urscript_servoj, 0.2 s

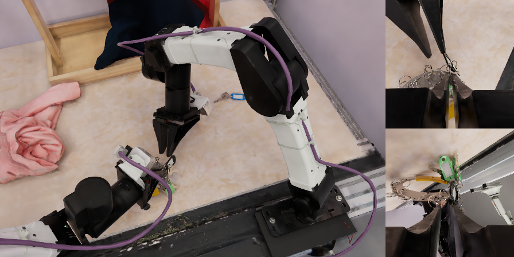R joints 33 123 96 -86 -28 79, 212 -35 97, -55 22 -80, -69 -66 30, 18. L joints -66 78 12 52 -9 -2, 163 -2 93, 53 -81 -24, -84 -54 0, 6. Camera -118 3 724, 50 -15 -85, -30 -95 -1
servoj([0.5784, 2.1474, 1.6788, -1.4965, -0.4915, 1.3803]) # right
rq_move(204) # right
servoj([-1.1601, 1.3593, 0.2161, 0.9020, -0.1551, -0.0382]) # left
rq_move(239) # left

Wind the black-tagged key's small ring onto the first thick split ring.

servoj([0.5849, 2.1614, 1.6697, -1.5168, -0.4547, 1.3842]) # right
rq_move(205) # right
rq_move(255) # left
